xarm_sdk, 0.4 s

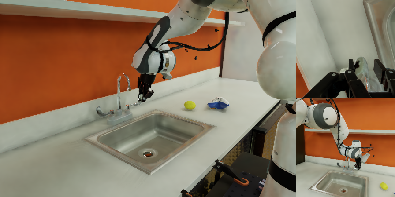R 724 -308 203, 40 -11 -91, -85 32 -42, 38. Camera -19 498 526, 63 -72 -29, -75 -66 0
arm.set_servo_cartesian([723.9, -308.0, 202.6, -155.5, 1.6, -109.5])
arm.set_gripper_position(366)

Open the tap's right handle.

arm.set_servo_cartesian([676.0, -277.8, 199.4, -161.3, 15.4, -144.8])
arm.set_gripper_position(308)
